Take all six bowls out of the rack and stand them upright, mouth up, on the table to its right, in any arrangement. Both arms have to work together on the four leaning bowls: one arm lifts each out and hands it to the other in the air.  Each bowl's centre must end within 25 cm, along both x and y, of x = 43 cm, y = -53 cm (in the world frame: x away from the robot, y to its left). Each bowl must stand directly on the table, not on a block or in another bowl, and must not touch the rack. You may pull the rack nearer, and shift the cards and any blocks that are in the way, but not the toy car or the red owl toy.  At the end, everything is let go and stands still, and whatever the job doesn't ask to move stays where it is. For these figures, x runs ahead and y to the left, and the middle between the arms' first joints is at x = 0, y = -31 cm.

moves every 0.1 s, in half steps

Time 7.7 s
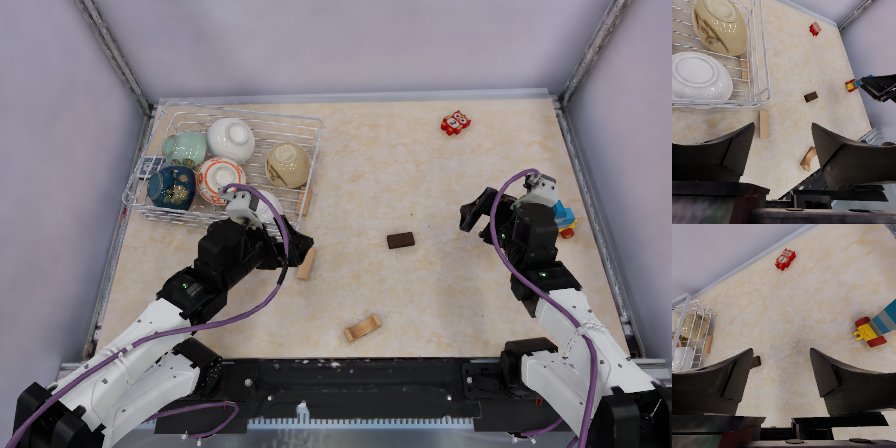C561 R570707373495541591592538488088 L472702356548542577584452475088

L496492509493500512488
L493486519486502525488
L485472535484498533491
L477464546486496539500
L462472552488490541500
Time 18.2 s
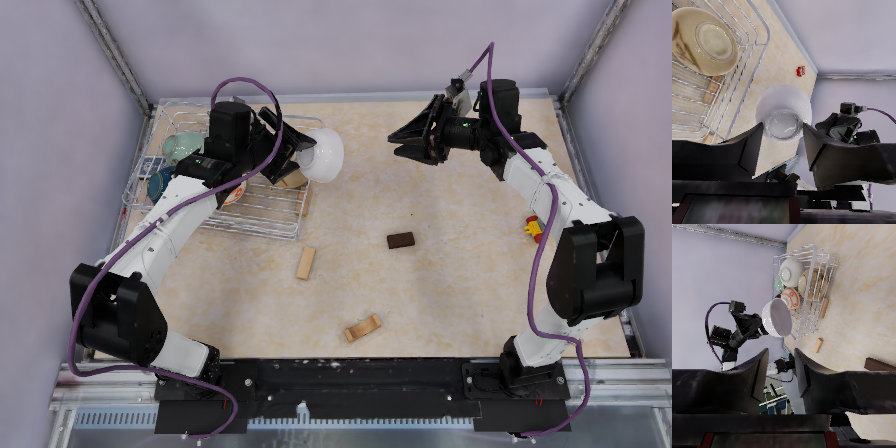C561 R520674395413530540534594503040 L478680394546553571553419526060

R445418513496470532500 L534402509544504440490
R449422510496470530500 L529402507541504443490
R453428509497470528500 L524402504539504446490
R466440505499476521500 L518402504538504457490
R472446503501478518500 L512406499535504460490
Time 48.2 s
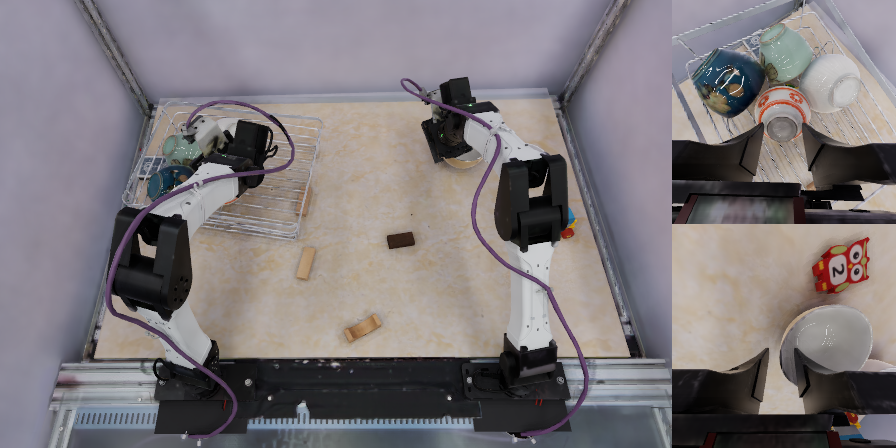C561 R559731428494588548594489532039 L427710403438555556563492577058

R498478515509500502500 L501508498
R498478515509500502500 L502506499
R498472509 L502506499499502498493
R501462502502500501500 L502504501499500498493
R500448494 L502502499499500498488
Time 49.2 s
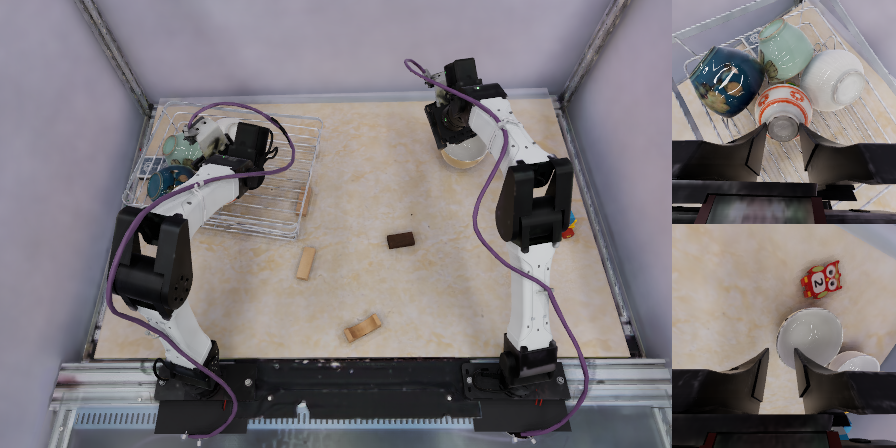C561 R558718429494587550594489531039 L427712402438555556564493577048

R457406456491500527500 L503490497
R446416453491500534500 L503490497
R440430446487500537500 L507478496
R436440441483500538500 L512468492498498499490
R432438442483500538500 L519446487494498502490
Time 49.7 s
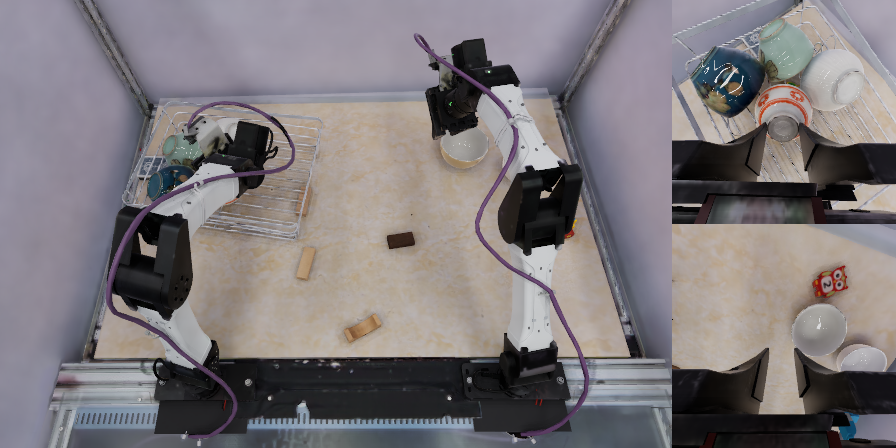C561 R552705426481586548595505530039 L427711402439556555563493577048

R431436444486498539500 L524428483492496502490
R431440444486498539500 L531410483495496504490
R431440444486498539500 L537402484496496501490
R442448454490498532500 L525422485
R443450458489498530500 L534428497507498494490
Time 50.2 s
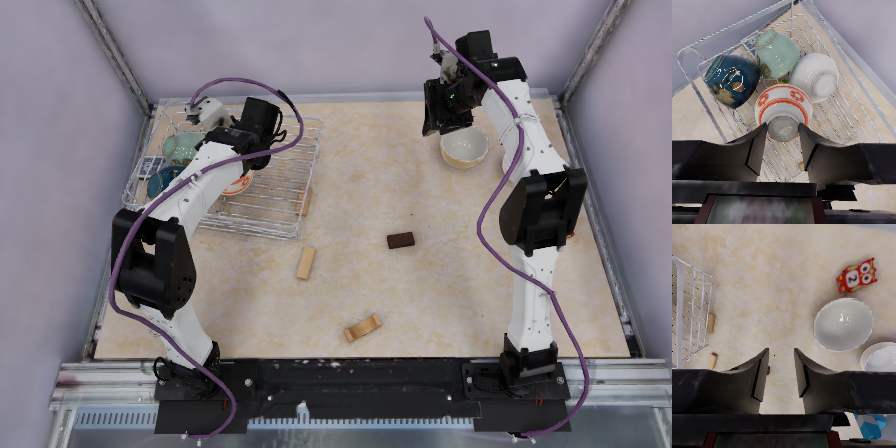C561 R545698421467583544593523527039 L434698401441560554564494577048

R443452458491496527500 L547434504513502486490
R443452459491496527500 L558432513519506478490
R437450457490496532500 L575430517525510468490
R434444456489496536500 L583432515525512462490
R430438455490496538500 L586430510525514456490
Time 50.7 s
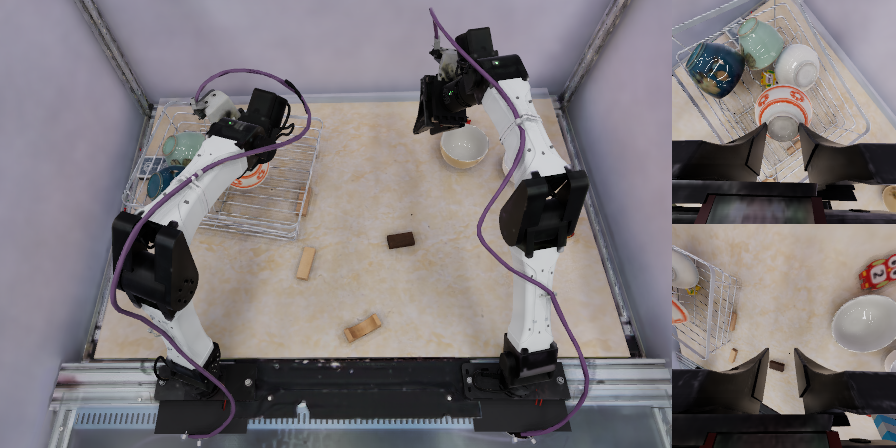C561 R540695419457580541590535525039 L442694402450564558566486574048

R430434455490496540500 L589420509531516452490
R428434455491494542500 L591412506532518450490
R428436457491494542500 L593402508535518447490
R429440459489494542500 L593404506537520444490
R431448459486492541500 L592410504535520445490
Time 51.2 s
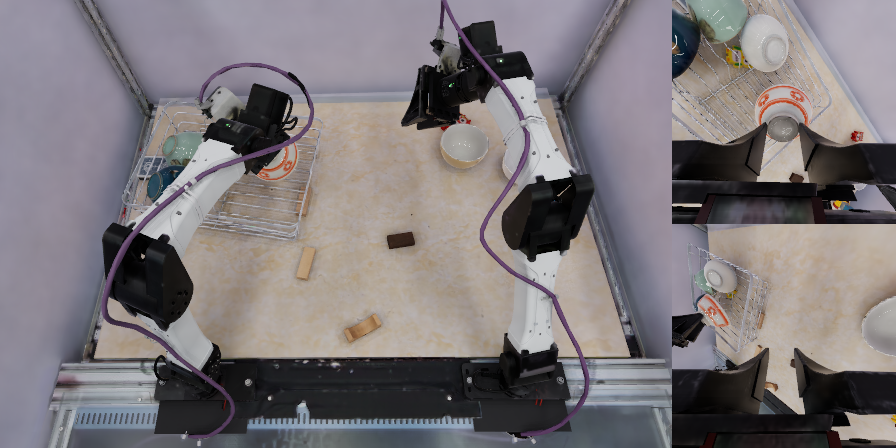C561 R531685416442571540581554523039 L457688403475569568567462564048

R431456459484492542500 L590416503533522445490
R432460456484490542500 L592414502533522445490
R434458456484490542500 L590412503535524445490
R436454455484490542500 L587406501537524444490
R438448457486488541500 L581402501539526444490
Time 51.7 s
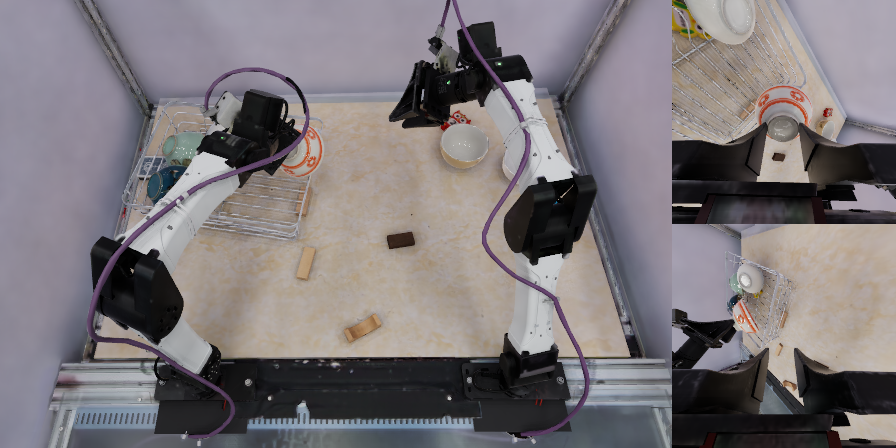C561 R524679413428560535569570519039 L469685401501567574561441552048

R440448456486488541500 L577396500542526443490
R440448456484486540500 L570398500542526443490
R442448456484486540500 L562398500544526442490
R444446455484486540500 L556398499544524442490
R448448452482484540500 L548396501546524442490
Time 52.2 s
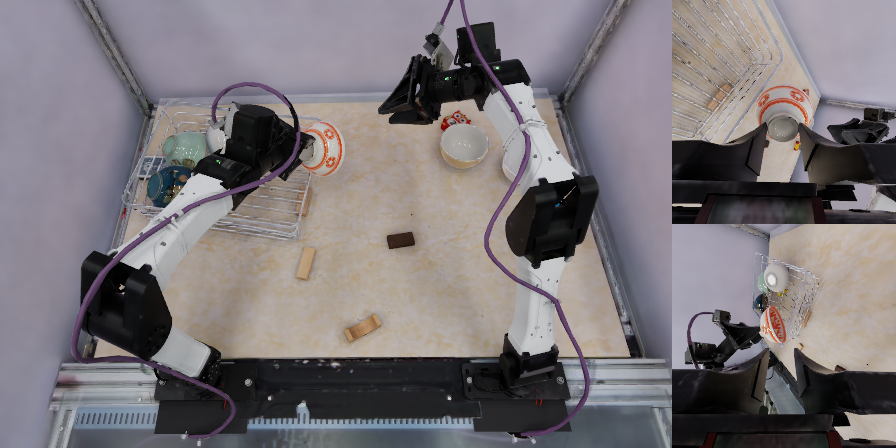C561 R518673411418549531555582516039 L477684399524557579552424539048

R450444452484484540500 L543392499546524440490
R451440451484482540500 L542386495546524440490
R455442450483480538500 L539384489544524442490
R457444449484480533500 L535384484543524445490
R467456453486482526500 L527386486540520456490
